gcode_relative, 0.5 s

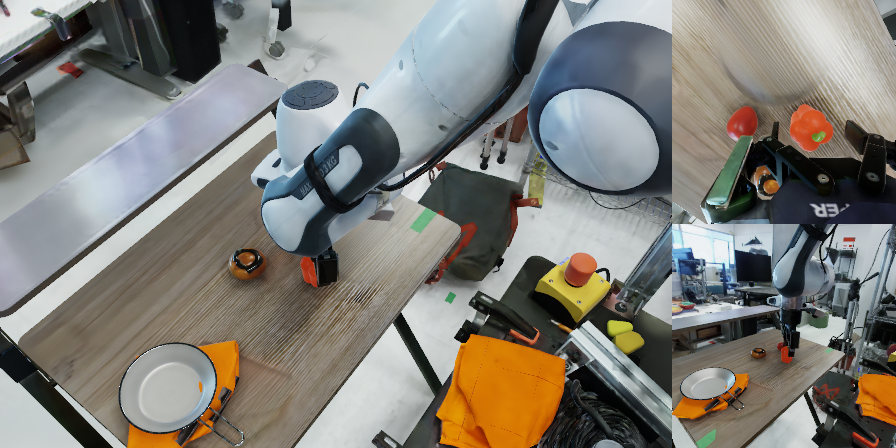R 609 -36 46, 0 0 -100, -81 59 0, 80. Camera 233 384 830, 40 -50 -77, -78 -63 0

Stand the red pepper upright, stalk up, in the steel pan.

G91 G1 X0.2 Y0.2 Z0.1 A0.0 B0.0 C0.0 S79.7
